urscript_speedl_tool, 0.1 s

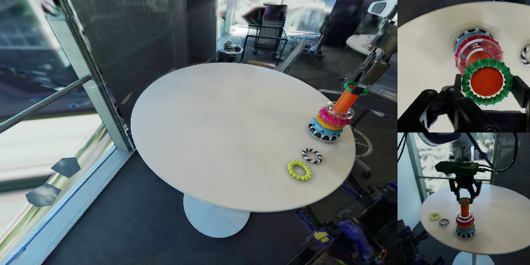R 478 266 453, 0 100 1, -58 1 -82, 64. Camera 464, 1 72 70, 100 -1 0

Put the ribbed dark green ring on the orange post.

speedl(in_tool([0.004, -0.003, 0.072, 0.00, 0.00, 0.00]), a=5)
rq_move(184)
